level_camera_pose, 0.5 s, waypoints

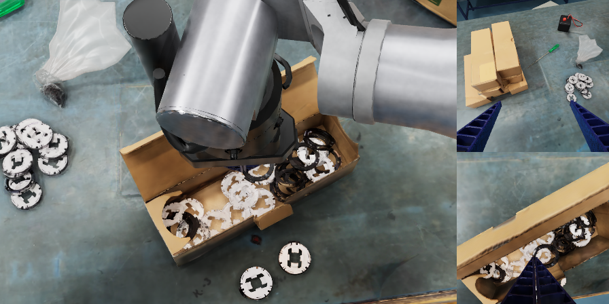R 9 656 255, 4 99 15, 100 -5 5, 4. L -497 465 175, 11 60 79, 99 -1 -13, 103. Camera 727, -1 92 38, 100 1 0
R502664314504599515600495505004 L376616294511560579599499487103

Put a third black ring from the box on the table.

R522666298499600510600500508000
